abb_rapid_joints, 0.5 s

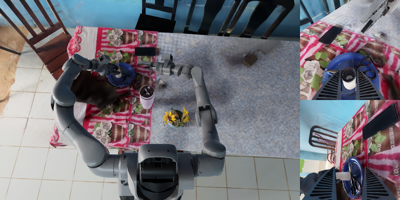R joints -10 -13 -18 -56 88 -61 -9, 678 61 127, 40 79 -47, 2 -52 -86, 75. L joints -38 48 125 -53 -70 -2 -52, 658 239 94, 28 -59 -76, -90 -43 0, 40. Camera -34 36 1328, 35 -2 -94, -1 -100 1
T_ROB_R: MoveAbsJ [-10.1,-13.4,-18.3,-56.0,88.2,-61.3,-8.9], vmax, fine, tool0;
T_ROB_R: g_MoveTo 75.1;
T_ROB_L: MoveAbsJ [-38.3,47.9,125.1,-52.9,-69.6,-2.3,-52.3], vmax, fine, tool0;
T_ROB_L: g_MoveTo 39.6;

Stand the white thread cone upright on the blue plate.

T_ROB_R: g_MoveTo 76.4;
T_ROB_L: MoveAbsJ [-36.4,48.0,124.0,-52.4,-68.8,-2.5,-51.9], vmax, fine, tool0;
T_ROB_L: g_MoveTo 61.8;
